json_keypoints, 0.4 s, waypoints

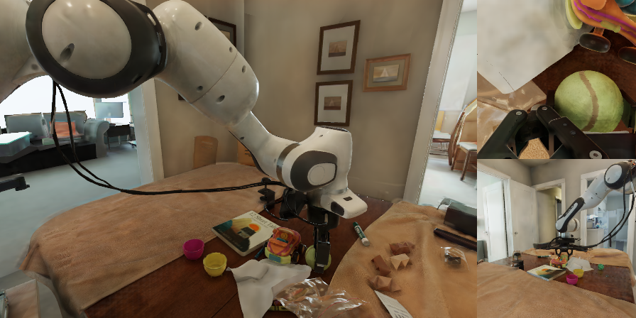R 688 -199 23, 0 1 -100, 84 54 0, 64. Camera 197 -440 443, 64 72 -27, 74 -67 0
{"arm": {"points": [688.7, -200.2, 143.0, 653.0, -222.4, 22.9, 723.8, -176.5, 23.0]}}

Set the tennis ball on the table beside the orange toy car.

{"arm": {"points": [686.1, -200.5, 144.3, 640.2, -228.8, 24.2, 731.3, -170.9, 24.3]}}
